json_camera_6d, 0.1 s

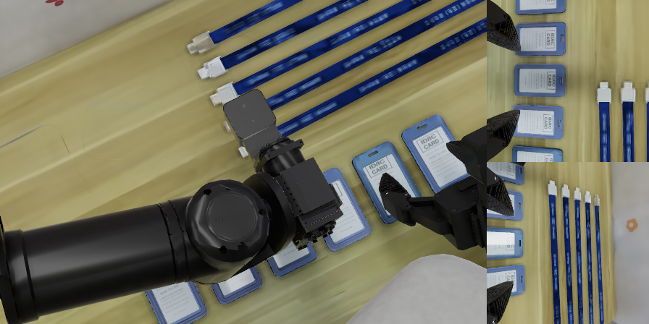R 221 -4 909, -29 -41 87, 90 -42 10, 87. L 54 85 927, 0 21 98, 90 -44 9, 81. Camera 1020, 0 -21 -98
{"right": {"position": [0.221, -0.004, 0.909], "rotation": [-0.330, -0.809, -0.487, 0.900, -0.425, 0.096], "gripper": 0.087}, "left": {"position": [0.054, 0.085, 0.927], "rotation": [-0.446, -0.875, 0.189, 0.895, -0.436, 0.092], "gripper": 0.081}}

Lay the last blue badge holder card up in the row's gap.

{"done": true}
